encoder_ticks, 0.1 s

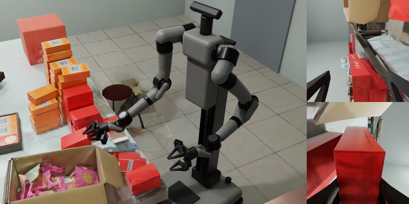R joints 5 -3 12 -68 -89 11 11, 592 -308 127, 88 -39 -28, 26 -10 96, 42. L joints 42 29 9 -122 -76 -15 6, 438 211 208, 95 -25 -17, -17 4 -99, 78. Torso joints 679. Base. Camera 1267 1068 1369, -53 -63 -56, -76 64 0
2107,2013,2182,1277,1039,2178,2173,42,2529,2376,2152,655,1180,1876,2115,78,679,0,0,2048

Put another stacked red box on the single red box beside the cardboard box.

2099,2011,2189,1294,1045,2175,2187,0,2529,2376,2152,655,1180,1876,2115,78,679,0,0,2048
